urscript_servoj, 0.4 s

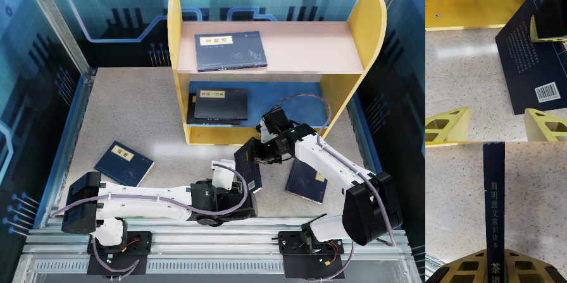R joints 25 80 55 -45 -19 28, 249 -126 111, 15 44 -89, 4 -90 -44, 8. L joints -85 93 73 -51 -42 -71, 139 -33 167, 69 -19 -70, -17 -98 10, 44. Camera -167 -3 945, 50 1 -86, 0 -100 -1
servoj([0.4380, 1.3940, 0.9627, -0.7838, -0.3380, 0.4944]) # right
rq_move(233) # right
servoj([-1.4901, 1.6165, 1.2680, -0.8824, -0.7339, -1.2335]) # left
rq_move(135) # left

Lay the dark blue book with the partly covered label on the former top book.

servoj([0.4094, 1.3495, 1.0491, -0.8966, -0.3661, 0.4629]) # right
rq_move(255) # right
servoj([-1.4864, 1.6220, 1.2698, -0.8859, -0.7391, -1.2263]) # left
